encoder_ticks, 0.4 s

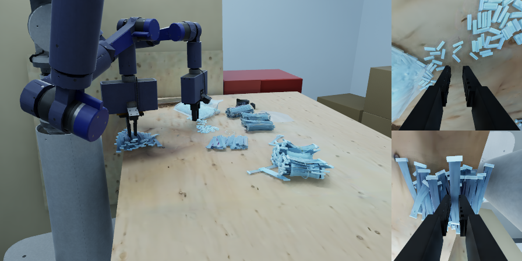R joints -101 106 39 -103 -19 108 136, 169 -6 41, 0 0 -100, -100 3 0, 9. L joints 52 95 -28 -76 -31 98 -22, 411 108 27, 1 0 -100, -65 -76 0, 15. Camera -4 -915 365, 36 87 -33, 93 -38 0
904,3253,2495,873,1830,3280,3595,9,2640,3129,1734,1185,1696,3158,1803,15

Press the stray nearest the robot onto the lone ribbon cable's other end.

904,3252,2496,876,1830,3275,3595,3,2645,3122,1736,1179,1697,3156,1809,14
